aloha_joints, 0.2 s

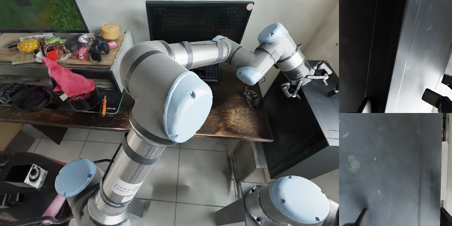R joints -119 -90 -109 -75 108 -31, 376 -586 217, 10 31 -95, 3 -95 -30, 88. L joints -134 -132 -69 -38 49 -64, 385 -487 236, -17 -74 -65, 20 -67 71, 88. Camera -111 -1 748, 57 9 -82, 10 -99 -4
[-2.346, -2.298, -1.203, -0.670, 0.863, -1.109, 1.00, -2.079, -1.577, -1.897, -1.304, 1.891, -0.536, 1.00]

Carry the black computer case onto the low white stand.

[-2.350, -2.318, -1.227, -0.611, 0.855, -1.107, 1.00, -2.074, -1.596, -1.943, -1.239, 1.901, -0.534, 1.00]
